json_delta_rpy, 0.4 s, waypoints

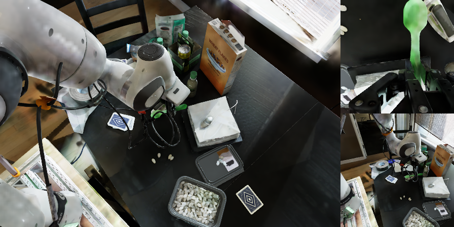R 533 -42 137, 14 -12 -98, 70 72 1, 17. Camera 233 -298 901, 33 29 -90, 66 -75 -1

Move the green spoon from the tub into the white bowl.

{"arm": {"position": {"x": 93.7, "y": 110.0, "z": -12.0}, "rotation": {"roll": -10.3, "pitch": -9.0, "yaw": 0.9}, "grip": 0.00}}
